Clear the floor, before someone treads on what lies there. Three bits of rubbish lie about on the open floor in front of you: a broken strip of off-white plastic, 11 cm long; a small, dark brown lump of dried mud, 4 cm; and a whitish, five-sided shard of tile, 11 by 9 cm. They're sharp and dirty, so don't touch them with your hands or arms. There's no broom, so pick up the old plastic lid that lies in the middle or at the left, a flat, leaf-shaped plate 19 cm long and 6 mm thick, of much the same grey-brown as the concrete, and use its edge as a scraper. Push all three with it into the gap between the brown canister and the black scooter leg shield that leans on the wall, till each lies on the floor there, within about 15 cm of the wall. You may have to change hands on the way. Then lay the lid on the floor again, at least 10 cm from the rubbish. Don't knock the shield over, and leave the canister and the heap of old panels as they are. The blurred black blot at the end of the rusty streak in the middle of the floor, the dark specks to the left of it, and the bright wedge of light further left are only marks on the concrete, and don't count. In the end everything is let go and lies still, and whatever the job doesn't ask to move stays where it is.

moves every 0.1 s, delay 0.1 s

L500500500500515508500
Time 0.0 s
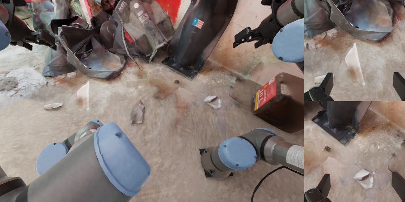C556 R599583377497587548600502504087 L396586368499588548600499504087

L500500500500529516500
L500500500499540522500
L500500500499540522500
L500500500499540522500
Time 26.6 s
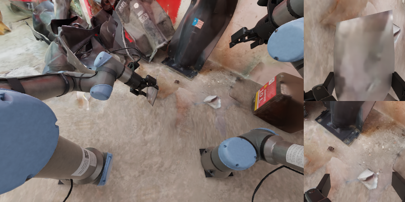C556 R594586379492588547600507505087 L507648364571571503571429504082

R406556525489494523500
R394563518486493525500
R391566505483492526500
R395564492481491526500
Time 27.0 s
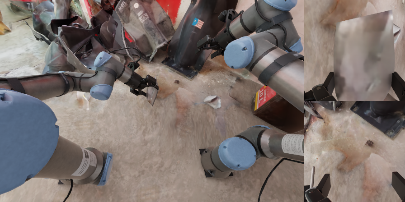C556 R560606388463587533593536510087 L507648364571571503571429504082

R406558479480491524500
R420551470481492521500
R436541467483492517500
R454530470486494512500
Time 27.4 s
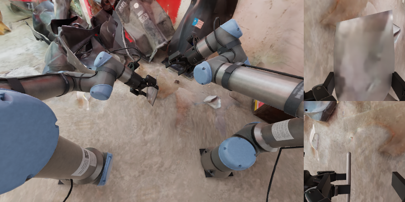C556 R526626380436577507577563507087 L507648364571571503571429504082

R473518480491496507500
R489508490496499503500
R498502497
hold
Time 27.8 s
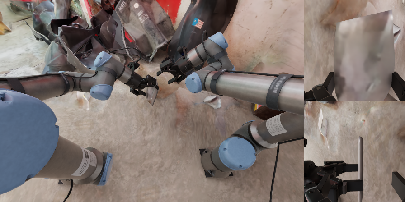C556 R517633374430571497571571504087 L507648364571571503571429504082

hold
hold
R496505500500500500460
R492509500500500500460
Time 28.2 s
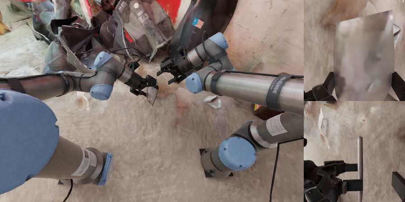C556 R517633374429571497571571503087 L507648364571571503571429504082

R490512500500500500460
R491511499500500500465
R492510499500500500480
R493509500500500500490
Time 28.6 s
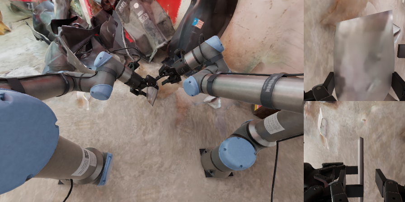C556 R514636373429571497570571503041 L507648364571571503571429504082

R494508500
R495507500
R495507500
R495507500
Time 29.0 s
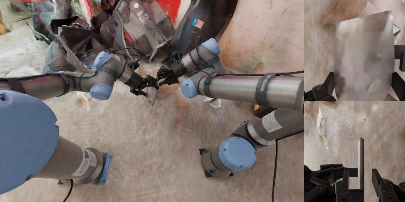C556 R511639373429570497570571503035 L507648364571571503571429504082

R496506500
R496505500
R497505500
R497505500
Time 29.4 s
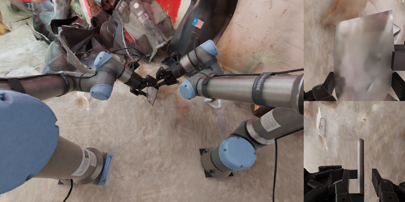C556 R510640373429570497570571503035 L507648364571571503571429504082

R497504500
R497504500
R498503500
R499503500
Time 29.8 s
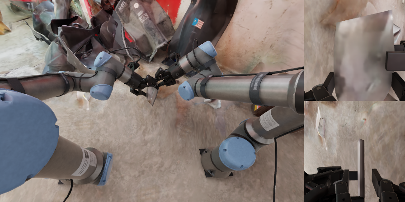C556 R509642373429570497570571503035 L507648364571571503571429504082

R499502500
R498503500
R498503500
R498503500
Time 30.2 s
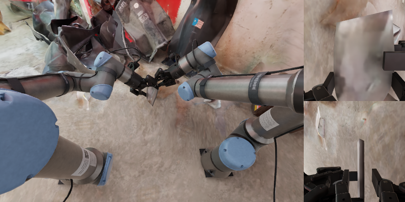C556 R508642373429570497570571503035 L507648364571571503571429504082

R498503500
R498503500
R498503500
R498503500
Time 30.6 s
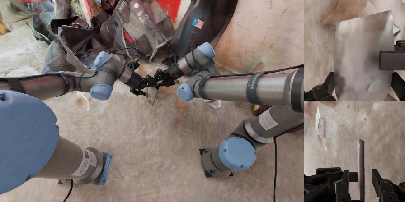C556 R508643373429570497570571503035 L507648364571571503571429504082

R498503500
R498503500
R499502500
R499501500500500499465
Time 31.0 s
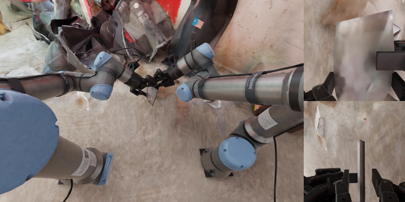C556 R507644373429570497570571503035 L507648364571571503571429504082

R500501500500500499465
R500500500500500500466
R500499500500500500481
R500500500500500500494
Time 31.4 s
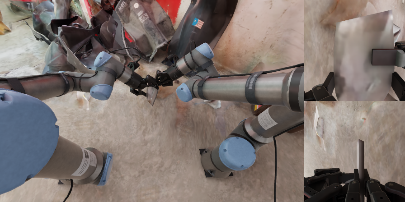C556 R507644373430571497571571503007 L507648364571571503571429504082

R500500500500500500494
R500500500500500500494
hold
hold
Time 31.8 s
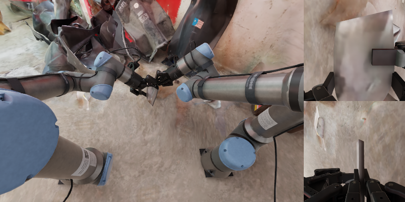C556 R507644373430571497571570503007 L507648364571571503571429504082

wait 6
L500500500500500500514
L500500500500500500505
L500501500500500500505
hold
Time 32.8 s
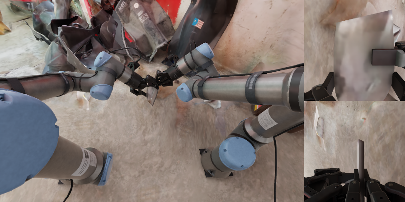C556 R507644373430571497571570503007 L507648364571571503571429504085

hold
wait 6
L495495500
L491491500
L488487500
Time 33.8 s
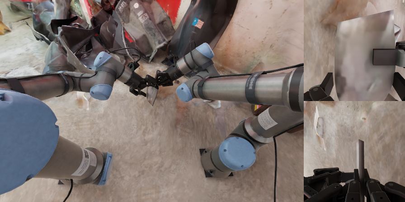C556 R507644373430571497571570503007 L506647364570571503571429504087

L489486500
L489486500
L489486500
L489486501
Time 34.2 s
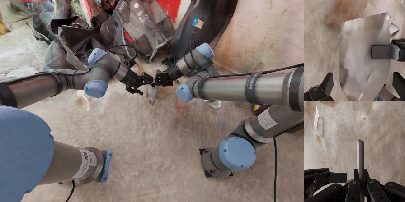C556 R507644373430571497571570503007 L502643363570571503571430504087

L491488501
L495493501
L499497501
L501498501
